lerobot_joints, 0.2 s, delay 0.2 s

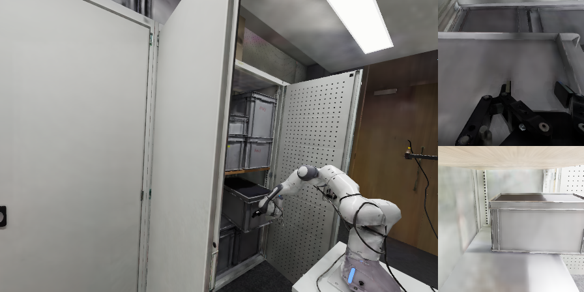R joints -26 63 21 -100 14 199 -36, 733 -130 144, 62 -2 -79, 2 100 -1, 70. Camera -156 972 854, 81 -58 -8, -57 -82 9
{"j1.pos": -26.3, "j2.pos": 63.5, "j3.pos": 20.5, "j4.pos": -100.2, "j5.pos": 13.7, "j6.pos": 199.5, "j7.pos": -36.2, "grip.pos": 80}

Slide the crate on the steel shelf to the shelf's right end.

{"j1.pos": -27.1, "j2.pos": 66.3, "j3.pos": 21.7, "j4.pos": -92.2, "j5.pos": 11.4, "j6.pos": 195.8, "j7.pos": -36.6, "grip.pos": 80}
